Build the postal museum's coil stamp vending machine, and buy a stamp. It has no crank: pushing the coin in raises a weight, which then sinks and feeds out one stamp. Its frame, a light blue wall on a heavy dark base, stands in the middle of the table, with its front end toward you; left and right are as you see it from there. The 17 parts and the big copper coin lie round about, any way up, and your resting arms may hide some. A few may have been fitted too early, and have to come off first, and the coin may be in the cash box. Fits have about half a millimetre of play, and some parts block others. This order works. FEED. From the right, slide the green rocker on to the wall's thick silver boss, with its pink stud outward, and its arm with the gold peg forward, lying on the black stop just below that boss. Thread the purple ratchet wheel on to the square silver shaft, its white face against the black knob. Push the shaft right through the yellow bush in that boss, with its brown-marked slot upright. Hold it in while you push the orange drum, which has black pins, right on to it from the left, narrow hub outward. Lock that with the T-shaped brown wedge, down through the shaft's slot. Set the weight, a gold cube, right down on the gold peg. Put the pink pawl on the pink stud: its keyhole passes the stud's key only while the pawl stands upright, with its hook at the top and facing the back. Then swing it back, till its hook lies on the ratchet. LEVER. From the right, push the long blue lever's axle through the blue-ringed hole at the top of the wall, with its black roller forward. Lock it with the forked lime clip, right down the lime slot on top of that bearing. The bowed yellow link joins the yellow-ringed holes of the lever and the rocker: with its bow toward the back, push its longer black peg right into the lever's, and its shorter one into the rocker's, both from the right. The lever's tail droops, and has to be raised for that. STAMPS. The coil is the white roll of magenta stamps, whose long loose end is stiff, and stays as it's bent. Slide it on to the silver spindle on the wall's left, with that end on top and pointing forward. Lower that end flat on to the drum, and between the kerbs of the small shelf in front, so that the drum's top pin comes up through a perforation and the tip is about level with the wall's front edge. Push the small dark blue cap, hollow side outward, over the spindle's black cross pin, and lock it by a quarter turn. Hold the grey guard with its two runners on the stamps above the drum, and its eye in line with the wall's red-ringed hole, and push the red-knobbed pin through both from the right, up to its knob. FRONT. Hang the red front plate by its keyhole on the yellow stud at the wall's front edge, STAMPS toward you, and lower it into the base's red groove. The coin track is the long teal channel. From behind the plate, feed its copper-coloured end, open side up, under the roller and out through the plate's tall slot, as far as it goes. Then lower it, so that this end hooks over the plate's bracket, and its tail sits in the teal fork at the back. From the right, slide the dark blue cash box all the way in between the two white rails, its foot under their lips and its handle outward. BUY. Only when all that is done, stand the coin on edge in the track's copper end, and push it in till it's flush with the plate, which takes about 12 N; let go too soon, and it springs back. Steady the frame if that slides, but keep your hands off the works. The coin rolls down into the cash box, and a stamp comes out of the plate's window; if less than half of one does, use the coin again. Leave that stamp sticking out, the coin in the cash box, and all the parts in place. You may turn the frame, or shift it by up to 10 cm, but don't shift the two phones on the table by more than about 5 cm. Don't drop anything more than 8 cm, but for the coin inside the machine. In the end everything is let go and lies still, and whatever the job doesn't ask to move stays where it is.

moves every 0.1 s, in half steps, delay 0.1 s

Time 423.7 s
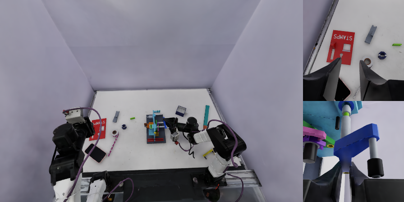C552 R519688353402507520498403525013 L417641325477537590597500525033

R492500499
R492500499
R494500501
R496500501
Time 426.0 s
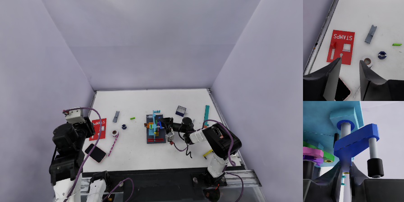C552 R511688353402507519498403525013 L417641325477537590597500525033

R486500500
R488500500
R488500500
R486500500
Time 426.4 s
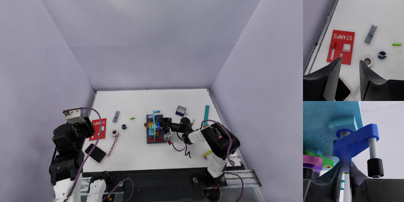C552 R509688352402507519498403525013 L417641325477537590597500525033

R488500500
R488500500
R488500500
R492500501
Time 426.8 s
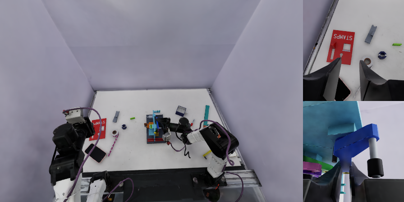C552 R507688352402507519498403525013 L417641325477537590597500525033

R494500499
R498500500
hold
R500502502496502499490
R504504503490502500490
R504506501484502499490
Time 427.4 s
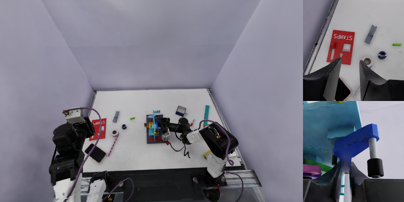C552 R506688352402507519498403525013 L417641325477537590597500525033

R502508500480502499490
R502508500484502499490
R502506500486502498490
R502504502490502498490
